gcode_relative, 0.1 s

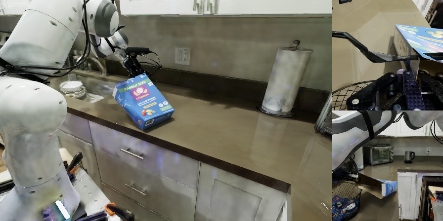R 540 213 124, -3 -84 -54, -99 -3 11, 3. Camera -25 -490 427, 63 63 -45, 71 -70 1

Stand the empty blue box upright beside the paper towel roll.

G91 G1 X-2.4 Y-10.5 Z9.1 A0.4 B-1.3 C0.2 S0.0
